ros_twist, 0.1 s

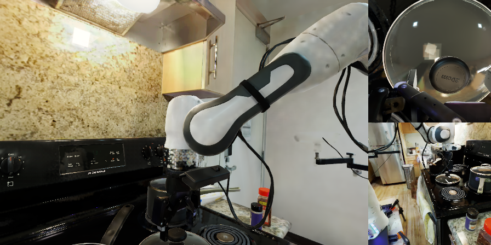R 565 82 72, -1 0 -100, 26 97 0, 88. Camera 340 505 349, 46 -89 1, -89 -46 5

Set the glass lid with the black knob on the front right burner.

twist: {linear: {x: 0.000, y: 0.001, z: -0.009}, angular: {x: 0.00, y: 0.00, z: 0.00}}
gripper: {position: 0.088}
